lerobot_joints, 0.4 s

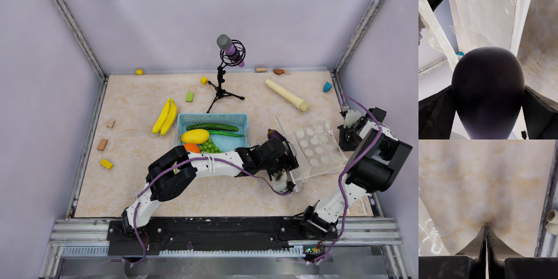R joints -35 104 63 -28 -14 -32, 318 -494 18, 41 1 -91, 1 -100 -1, 0. L joints -68 124 90 -2 2 97, 261 -243 100, 27 -75 -60, -12 59 -80, 72. Camera -159 13 964, 48 3 -87, 0 -100 -3
{"right_j1.pos": -34.6, "right_j2.pos": 103.9, "right_j3.pos": 63.0, "right_j4.pos": -27.9, "right_j5.pos": -14.1, "right_j6.pos": -32.3, "right_grip.pos": 0, "left_j1.pos": -68.0, "left_j2.pos": 124.4, "left_j3.pos": 89.6, "left_j4.pos": -1.7, "left_j5.pos": 1.7, "left_j6.pos": 97.1, "left_grip.pos": 83}

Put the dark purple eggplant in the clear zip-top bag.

{"right_j1.pos": -34.8, "right_j2.pos": 104.0, "right_j3.pos": 63.1, "right_j4.pos": -28.1, "right_j5.pos": -14.6, "right_j6.pos": -32.6, "right_grip.pos": 0, "left_j1.pos": -68.0, "left_j2.pos": 127.6, "left_j3.pos": 91.4, "left_j4.pos": 3.2, "left_j5.pos": 2.0, "left_j6.pos": 96.5, "left_grip.pos": 36}
